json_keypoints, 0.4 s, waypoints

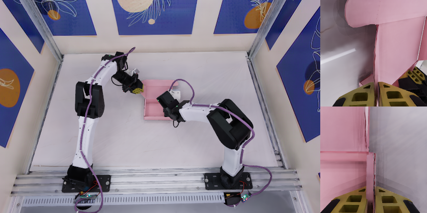R 361 -84 23, 60 -3 -80, -3 -100 2, 6. L 452 78 56, -15 -68 -71, 11 -73 68, 5. Camera -179 -11 955, 51 -1 -86, -2 -100 0
{"right": {"points": [289.1, -80.3, 119.2, 361.6, -71.4, 23.1, 360.9, -97.0, 23.6]}, "left": {"points": [470.0, 160.0, 141.7, 453.2, 68.8, 64.6, 450.4, 87.2, 47.6]}}

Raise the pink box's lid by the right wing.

{"right": {"points": [288.8, -80.5, 118.9, 361.3, -74.4, 23.0, 360.8, -94.4, 23.3]}, "left": {"points": [469.3, 157.3, 141.4, 453.6, 67.2, 62.8, 451.0, 84.3, 47.2]}}
